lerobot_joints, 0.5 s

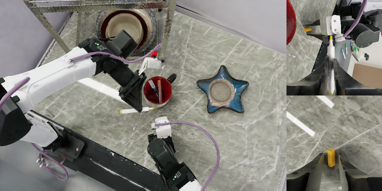R joints 60 86 29 3 13 17, 171 -54 19, 49 41 -77, 65 -76 0, 30. L joints -21 100 74 -52 64 5, 238 54 194, -23 -88 -41, -43 -28 86, 11. Camera 153 -3 777, 20 11 -97, 43 -90 -1
{"right_j1.pos": 60.3, "right_j2.pos": 86.0, "right_j3.pos": 29.5, "right_j4.pos": 2.6, "right_j5.pos": 13.0, "right_j6.pos": 16.5, "right_grip.pos": 34, "left_j1.pos": -21.0, "left_j2.pos": 99.6, "left_j3.pos": 74.4, "left_j4.pos": -52.2, "left_j5.pos": 64.4, "left_j6.pos": 5.1, "left_grip.pos": 13}

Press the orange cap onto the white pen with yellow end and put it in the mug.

{"right_j1.pos": 60.2, "right_j2.pos": 85.9, "right_j3.pos": 28.7, "right_j4.pos": 3.0, "right_j5.pos": 12.6, "right_j6.pos": 16.4, "right_grip.pos": 0, "left_j1.pos": -21.2, "left_j2.pos": 100.3, "left_j3.pos": 75.8, "left_j4.pos": -53.5, "left_j5.pos": 65.4, "left_j6.pos": 5.1, "left_grip.pos": 0}
